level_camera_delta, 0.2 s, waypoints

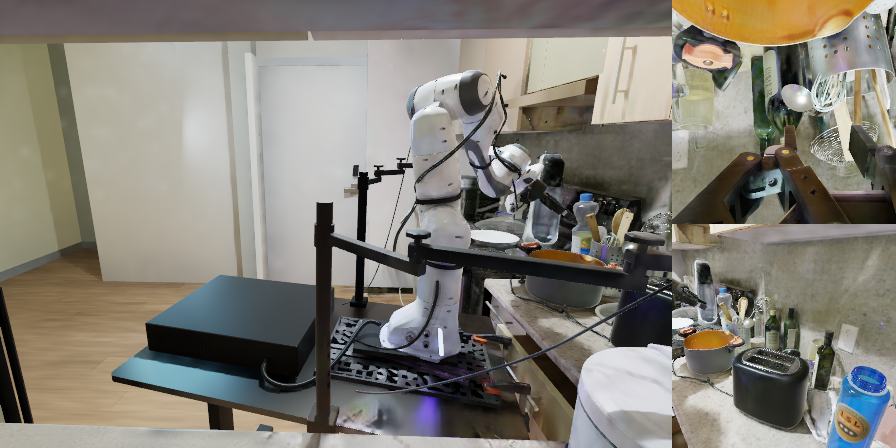R 788 246 1168, 77 58 -26, 36 -7 93, 43. Camera 687, 0 23 97, 100 0 0

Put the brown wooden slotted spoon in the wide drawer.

R536495526506482483501
